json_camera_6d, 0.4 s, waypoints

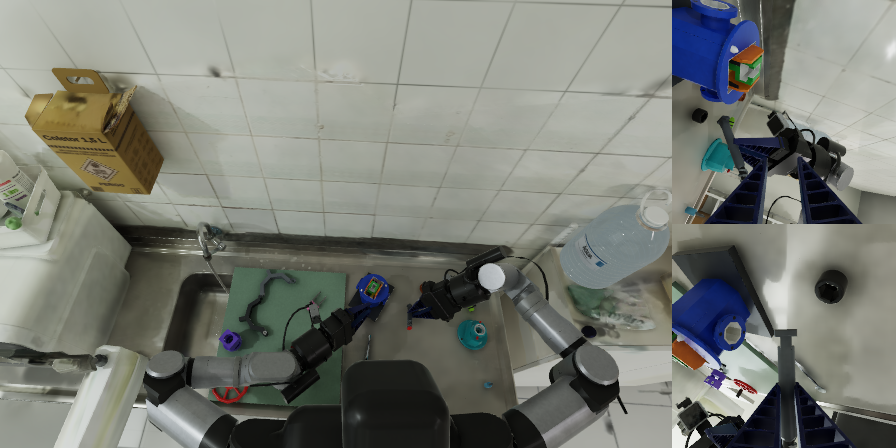R 225 263 1078, -64 43 63, 60 80 7, 14. L 88 234 1012, 75 -47 47, -9 -77 -63, 27. Camera 1170, -1 -48 -88
{"right": {"position": [0.225, 0.263, 1.078], "rotation": [0.475, -0.423, 0.772, 0.600, 0.797, 0.068], "gripper": 0.014}, "left": {"position": [0.088, 0.234, 1.012], "rotation": [-0.658, -0.433, 0.616, -0.085, -0.770, -0.633], "gripper": 0.027}}

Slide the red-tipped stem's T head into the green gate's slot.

{"right": {"position": [0.215, 0.251, 1.072], "rotation": [0.487, -0.276, 0.829, 0.466, 0.884, 0.020], "gripper": 0.000}, "left": {"position": [0.106, 0.240, 1.013], "rotation": [-0.625, -0.291, 0.724, -0.177, -0.851, -0.495], "gripper": 0.028}}
